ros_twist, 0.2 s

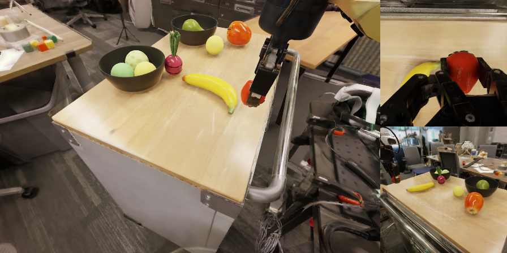R 409 136 86, 8 1 -100, 1 100 1, 40. Camera 407 443 300, 27 -62 -73, -91 -40 0

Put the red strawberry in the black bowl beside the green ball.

twist: {linear: {x: 0.129, y: -0.017, z: 0.014}, angular: {x: 0.00, y: 0.00, z: 0.00}}
gripper: {position: 0.000}
